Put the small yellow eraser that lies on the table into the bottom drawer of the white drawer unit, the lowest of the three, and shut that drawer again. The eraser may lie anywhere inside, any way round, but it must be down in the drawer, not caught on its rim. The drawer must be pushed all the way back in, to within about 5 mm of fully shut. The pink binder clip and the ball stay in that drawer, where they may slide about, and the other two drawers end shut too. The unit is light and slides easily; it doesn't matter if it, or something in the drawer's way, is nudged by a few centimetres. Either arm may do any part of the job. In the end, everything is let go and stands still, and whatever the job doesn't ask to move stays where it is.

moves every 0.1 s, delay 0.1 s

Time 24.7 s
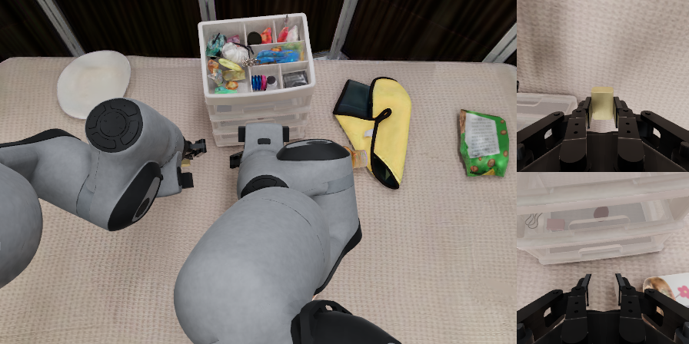C568 R501692339499582557600500502028e502571233 L460680333505595530401509489024e433547234

R490510513502492498500
R491510514502493498500
R491511514502493498500
R491510513502494499500e495516509
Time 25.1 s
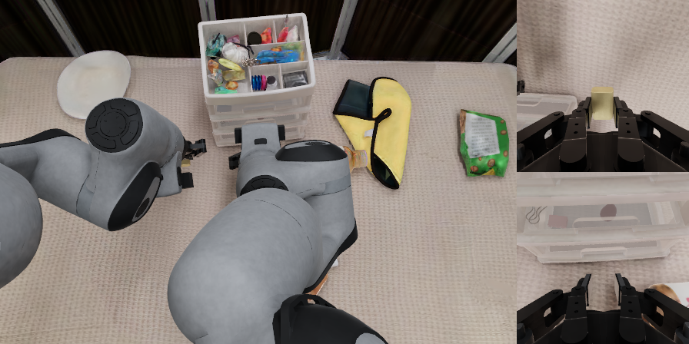C568 R501694341499582557600497507028e500574234 L460680333505595530401509489024e433547234

R492507511502495499500e497512508
R492505509501496500500
R494503507501497500500
R494501507
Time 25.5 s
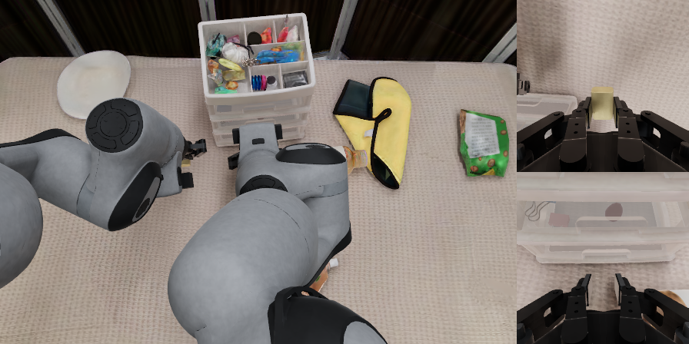C568 R500696342498582558599496509028e500576235 L460680333505595530401509489024e433547234

R494500507
R493501506
R495502504
R497503503
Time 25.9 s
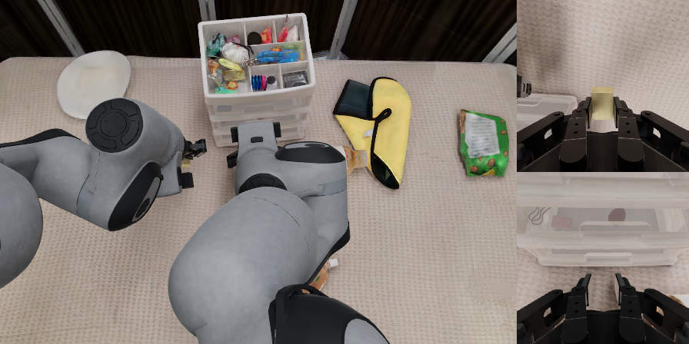C568 R499695343497581559599496510028e500576236 L460680333505595530401509489024e433547234

R499503501
hold
hold
hold
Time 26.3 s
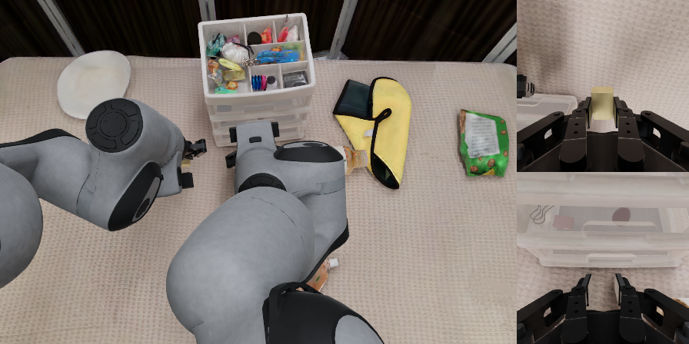C568 R499696343497581559599496511028e499577236 L460680333505595530401509489024e433547234

R500498500
R500498500
R500498500
R501498500
R501498500
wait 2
R502502503
R502506508
R503508511
R503511514
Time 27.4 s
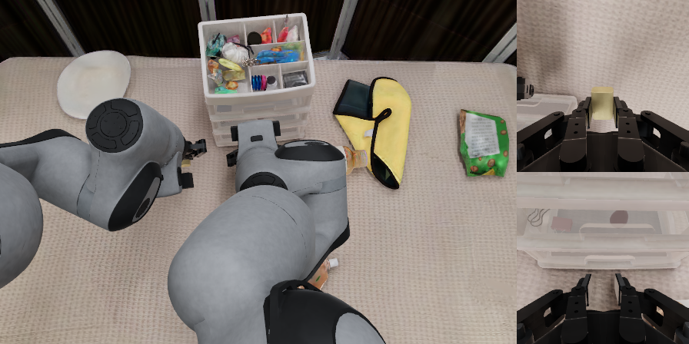C568 R499696345497581559599496511028e500578237 L460680333505595530401509489024e433547234

R502511514e511505517
R501510514e513503517
R500508514
R500506514
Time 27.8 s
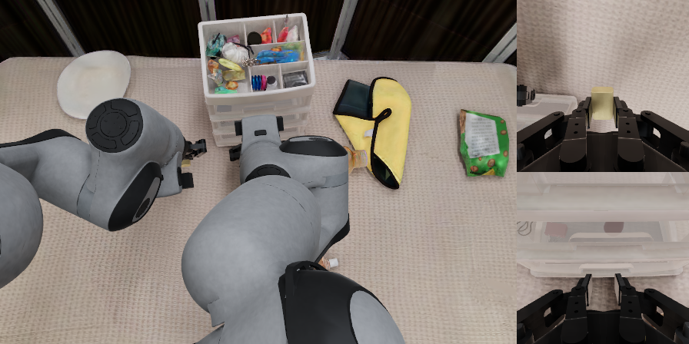C568 R500698349495581559599498510028e502579241 L460680333505595530401509489024e433547234

R498503512500500498510
R496502510500499498510
R494501508500499497507
R492501508500499497500
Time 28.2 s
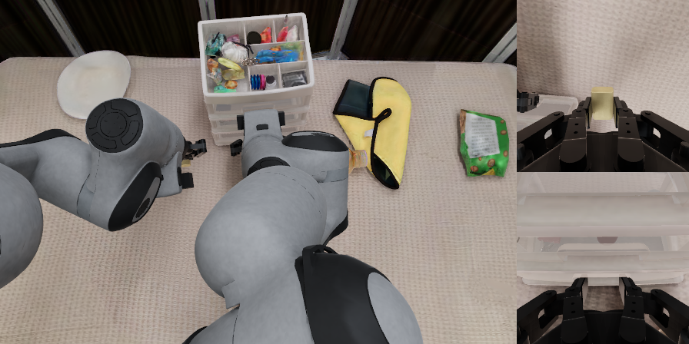C568 R500699352495581559600499510038e504580244 L460680333505595530401509489024e433547234

R491500508500499497506
R491500509500498497506
R491500509499498497505
R491500509499498497500
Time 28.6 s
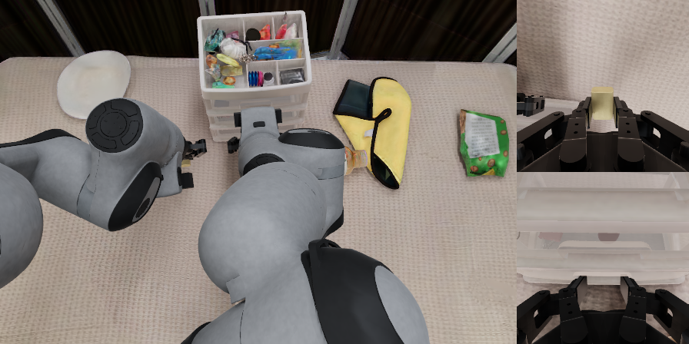C568 R499699353496581559600499509044e506580245 L460680333505595530401509489024e433547234

R494498507500498497500
R496497505500499497500
R498497503500499497500
R499498502500499497500
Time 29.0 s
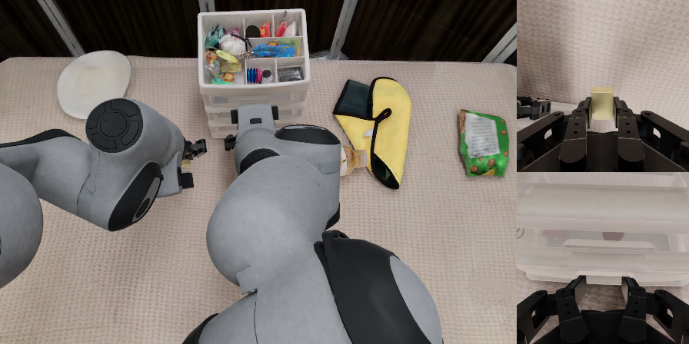C568 R497699355495581559600499510044e508579247 L460680333505595530401509489024e433547234

R499499502500499497500
R499499501500499497500
R499499501500499497500
hold
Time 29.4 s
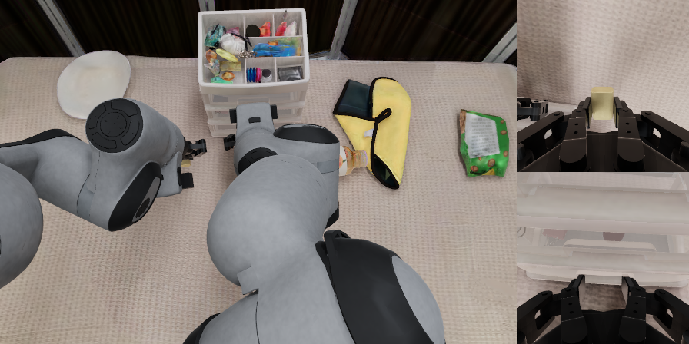C568 R497699355496581559599497510044e508579246 L460680333505595530401509489024e433547234

hold
hold
hold
hold
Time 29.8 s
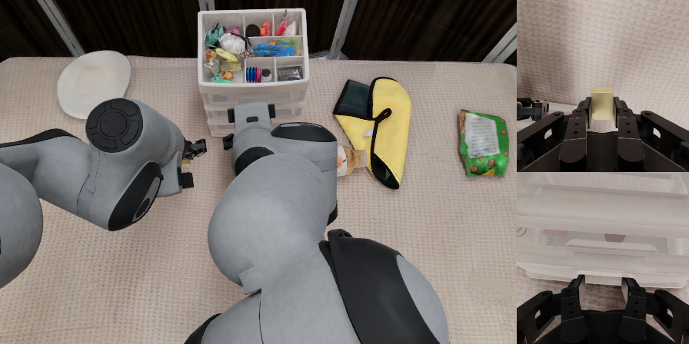C568 R497699355497581559599496510044e508578247 L460680333505595530401509489024e433547234

R500500501500502500500
R500500502500504501500
R501500504500506502500
R501500505500507502500
R502500504500506502500
R502500503500505502500
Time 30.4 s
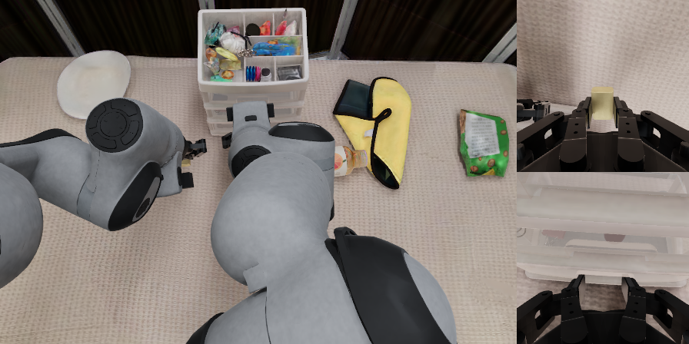C568 R497699356499581559600496507044e509578247 L460680333505595530401509489024e433547234

R502501502500504502500
R503501502500504502500
R503501502500504502500
R503500502500503501500
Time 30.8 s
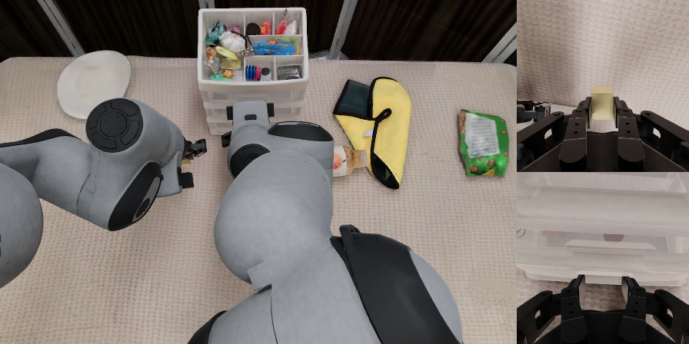C568 R497699356499581558600497506044e510577247 L460680333505595530401509489024e433547234

R503500502
R503500501
R502500501
R502501500
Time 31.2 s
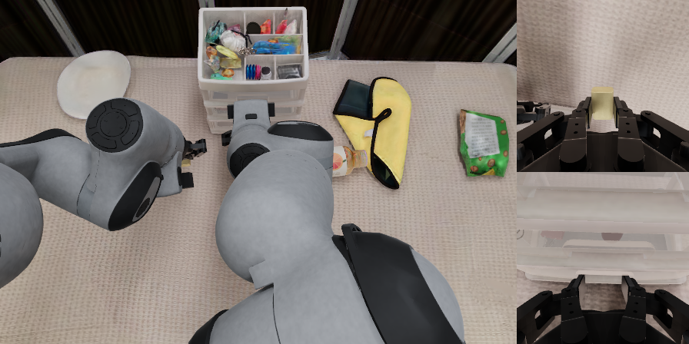C568 R497699357499581558600498504044e510577247 L460680333505595530401509489024e433547234

hold
hold
hold
R501501500500500500509
R501501500500500500509
